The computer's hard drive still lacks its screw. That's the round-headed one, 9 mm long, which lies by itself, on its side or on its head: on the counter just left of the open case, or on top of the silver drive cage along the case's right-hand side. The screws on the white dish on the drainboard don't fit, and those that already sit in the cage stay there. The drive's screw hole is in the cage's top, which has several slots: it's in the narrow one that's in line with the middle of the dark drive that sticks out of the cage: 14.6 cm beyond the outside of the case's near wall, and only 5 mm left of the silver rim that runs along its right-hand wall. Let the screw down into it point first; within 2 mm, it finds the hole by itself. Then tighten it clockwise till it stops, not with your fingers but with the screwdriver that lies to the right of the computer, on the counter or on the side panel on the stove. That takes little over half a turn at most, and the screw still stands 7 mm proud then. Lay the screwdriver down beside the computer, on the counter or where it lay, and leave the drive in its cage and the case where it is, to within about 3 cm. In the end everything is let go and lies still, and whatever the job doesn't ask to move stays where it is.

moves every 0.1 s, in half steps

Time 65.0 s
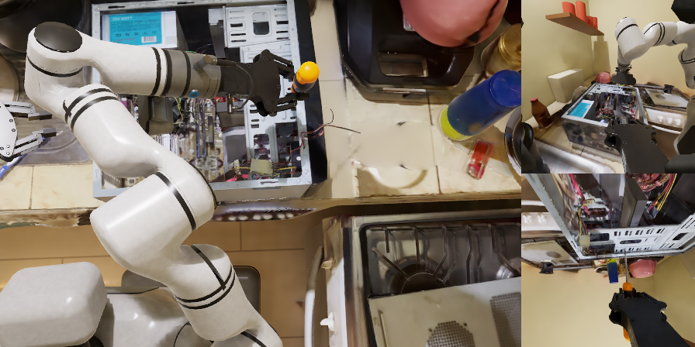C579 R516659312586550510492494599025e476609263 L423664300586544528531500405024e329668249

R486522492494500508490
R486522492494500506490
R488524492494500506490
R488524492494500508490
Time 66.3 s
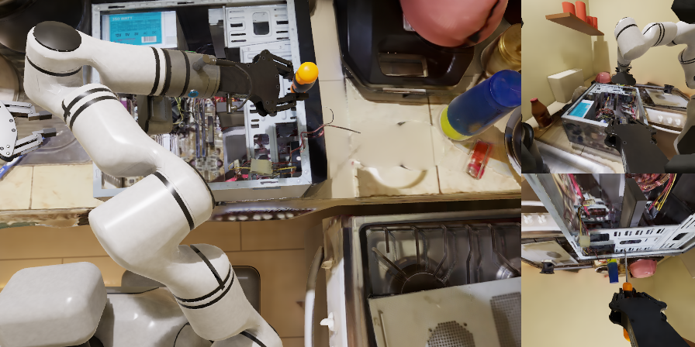C579 R516659312586549510492494599025e476610263 L423664300586544528531500405024e329668249

R488522492494498508490
R486522494494500508490
R486522494494500508490
R488524492496500508490
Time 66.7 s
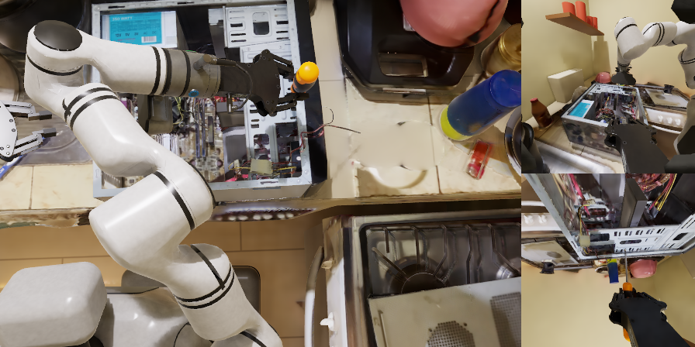C579 R516659312586550510492494600025e476610263 L423664300586544528531500405024e329668249

R488524492496498508490
R486522494494498508490
R486522494494498508490
R486522494494500508490
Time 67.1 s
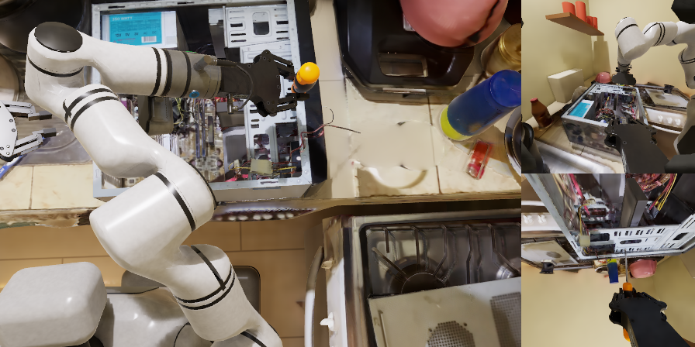C579 R516659312586550510492494599025e476609262 L423664300586544528531500405024e329668249

R486522494494500508490
R486524492496500506490
R486524492496498506490
R486524494494498508490
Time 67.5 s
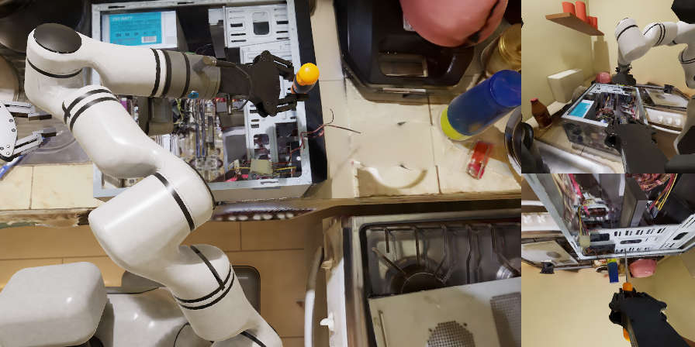C579 R516659312587549510492493599025e476609262 L423664300586544528531500405024e329668249

R488522494494498508490
R488522494494500508490
R486522494494500508490
R486524494494500508490
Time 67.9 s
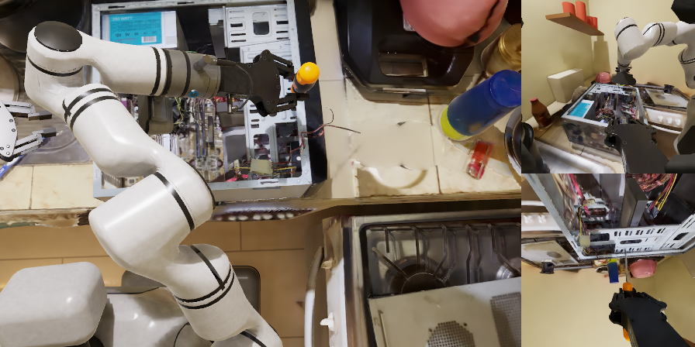C579 R516659312586549510492494600025e476610263 L423664300586544528531500405024e329668249

R486524494494498508490
R488524494494498508490
R488524494496498508490
R486522494496500508490
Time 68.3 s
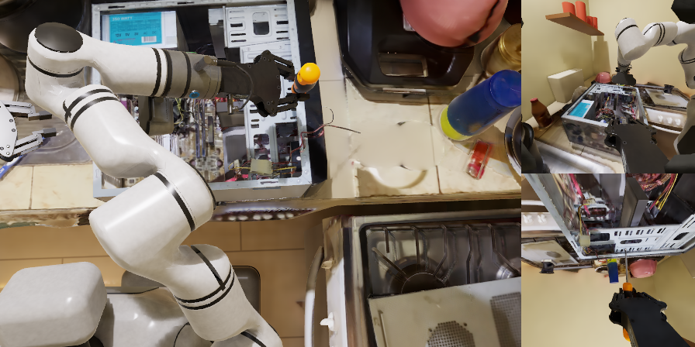C579 R516659312586549510492494599025e476609262 L423664300586544528531500405024e329668249

R486522494494500508490
R486522494494498508490
R486524494494498508490
R486524494496500508490
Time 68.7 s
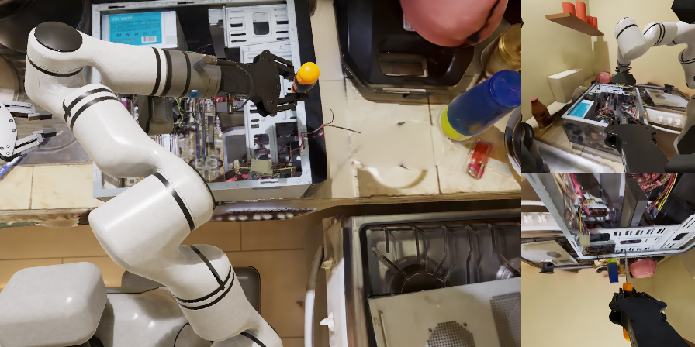C579 R516659312586549510492494599025e476609262 L423664300586544528531500405024e329668249

R486522494496500508490
R486524494494498508490
R488522494496474506490
R488518496500452502490
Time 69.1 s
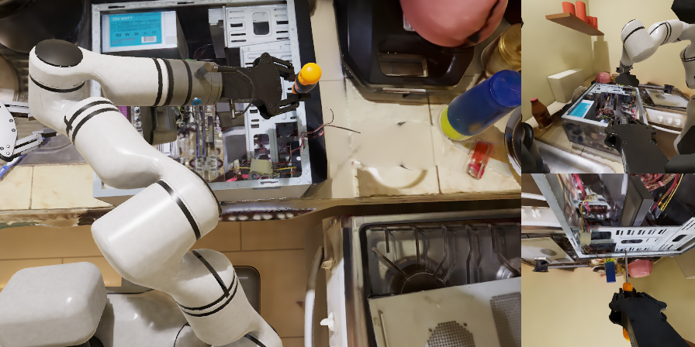C579 R517659312586547520481493598025e479606259 L423664300586544528531500405024e329668249

R486506494498466506490
R488496492496488508490
R500472486502502510490
R508450484510508512490
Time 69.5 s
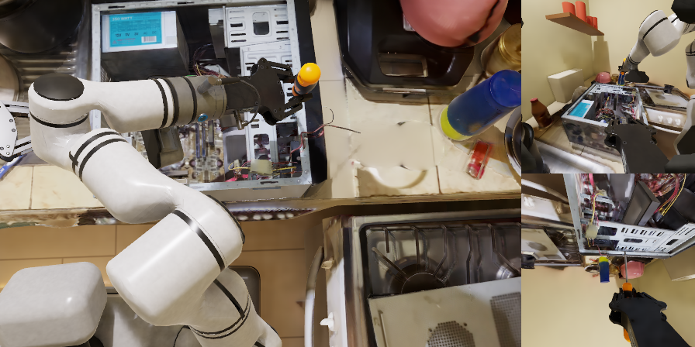C579 R517655310582550527473492596025e486599252 L423664300586544528531500405024e329668249

R543476477535526529490
R575512466557540544490
R593530459559544548490
R591532461559544548490e636494438
